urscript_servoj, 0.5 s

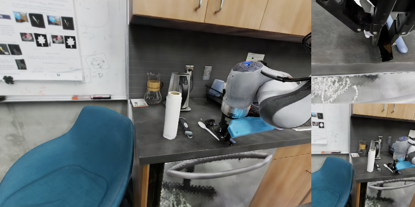R joints -31 -7 30 -157 -39 154 62, 413 -41 25, 11 -32 -94, -48 -85 23, 20. Camera 185 511 370, 76 -53 -38, -55 -83 7
servoj([-0.5364, -0.1272, 0.5247, -2.7427, -0.6877, 2.6885, 1.0863])
rq_move(196)

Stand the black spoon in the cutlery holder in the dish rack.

servoj([-0.4761, -0.2499, 0.4876, -2.7734, -0.5300, 2.6469, 0.9352])
rq_move(254)
